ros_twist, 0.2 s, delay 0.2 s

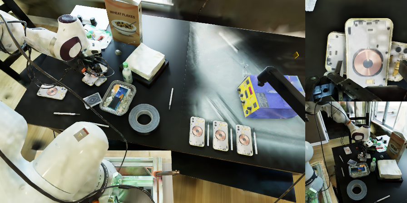R 555 127 34, -2 1 -100, 53 85 0, 89. Camera -10 -188 809, 44 -3 -90, 0 -100 4

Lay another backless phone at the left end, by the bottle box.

twist: {linear: {x: 0.002, y: 0.001, z: -0.020}, angular: {x: 0.00, y: 0.00, z: 0.00}}
gripper: {position: 0.089}
